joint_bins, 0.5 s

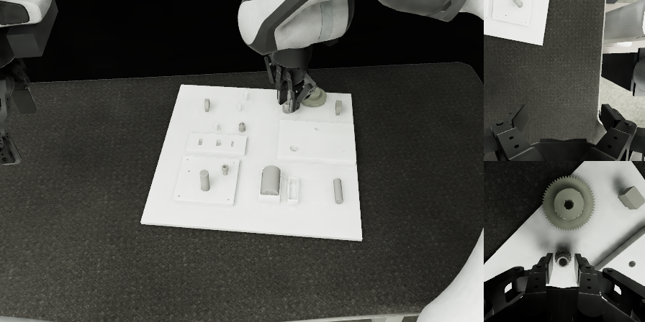R joints 4 39 6 -101 -6 139 23, 649 -137 38, -1 0 -100, -82 -58 0, 27. L joints 1 -40 1 -154 0 111 46, 323 255 296, -4 -1 -100, -100 -1 4, 85. Camera -124 14 706, 67 -4 -74, -8 -100 -1

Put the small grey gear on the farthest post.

128 126 128 127 128 127 128 1 128 128 128 128 128 128 128 255
